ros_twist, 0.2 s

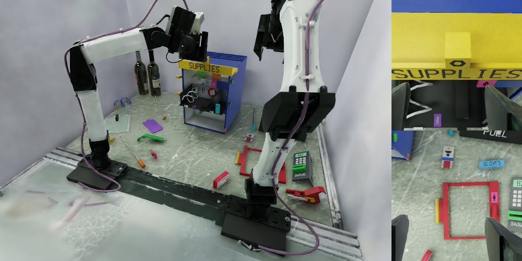R 254 -255 440, 80 4 -60, 3 -100 -2, 60. L 363 28 383, 96 -10 -28, -10 -100 1, 60. Camera -447 -266 627, 77 29 -58, 35 -94 0

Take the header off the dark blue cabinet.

right_twist: {linear: {x: 0.000, y: 0.000, z: 0.000}, angular: {x: 0.00, y: 0.00, z: 0.00}}
right_gripper: {position: 0.060}
left_twist: {linear: {x: 0.007, y: -0.015, z: -0.006}, angular: {x: 0.01, y: -0.01, z: 0.00}}
left_gripper: {position: 0.060}
